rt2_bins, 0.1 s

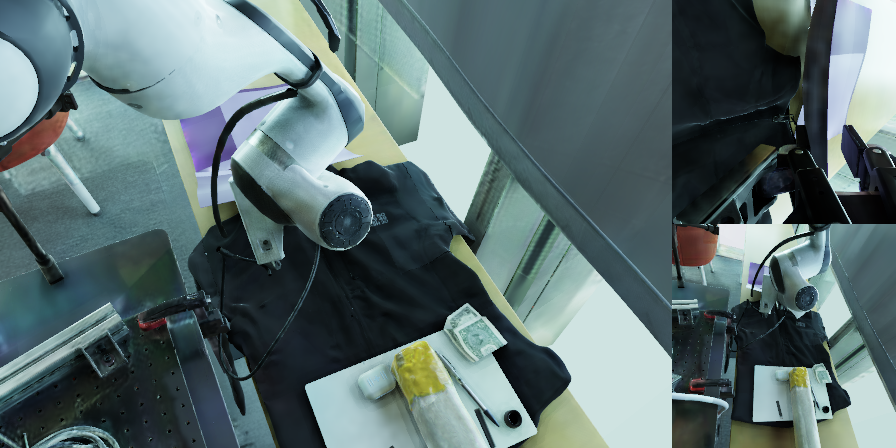R 537 313 139, -1 78 -62, -7 62 78, 31. Camera 388 -301 862, 22 55 -81, 93 -37 0

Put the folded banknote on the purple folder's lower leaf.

0 128 126 129 128 128 128 164
